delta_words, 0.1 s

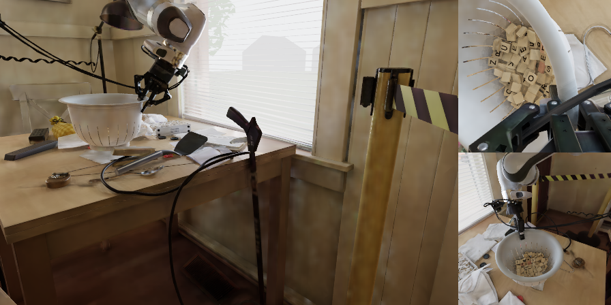R -283 137 1001, -55 83 -2, 83 55 3, 15. Camera 293, 0 28 96, 100 0 0

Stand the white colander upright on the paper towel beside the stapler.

R down 21 near 1 tipaway 0 close 15
